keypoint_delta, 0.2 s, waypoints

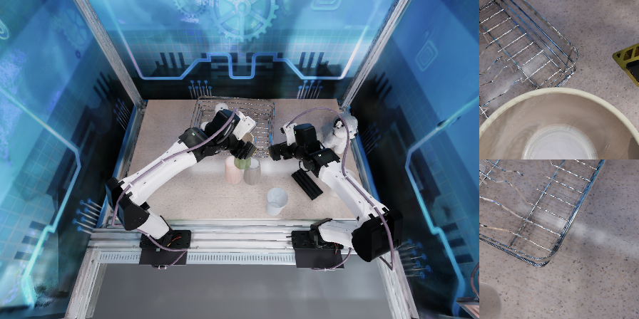R 173 748 496, -28 68 68, 92 0 38, 92. L 14 671 462, 53 69 49, 68 1 -73, 71. Camera 957, 0 87 50, 100 0 0

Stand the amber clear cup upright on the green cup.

R500500500496500498504500502 L499506500489504504504504489
